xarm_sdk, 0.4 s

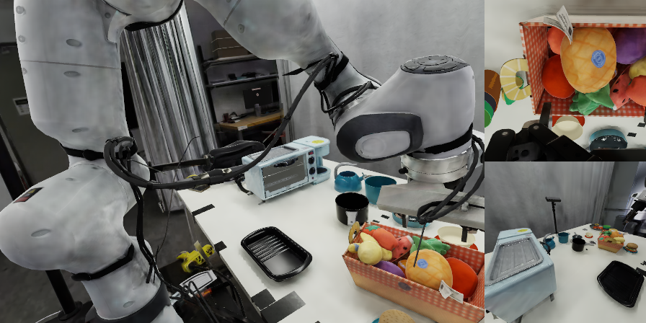R 548 -225 211, 30 9 -95, -29 96 -1, 87. Camera 65 -426 554, 41 86 -31, 86 -48 -18
arm.set_servo_cartesian([548.3, -225.0, 210.7, -179.6, 18.3, -162.8])
arm.set_gripper_position(850)

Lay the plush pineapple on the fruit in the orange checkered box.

arm.set_servo_cartesian([539.9, -222.3, 214.7, -180.3, 17.4, -163.8])
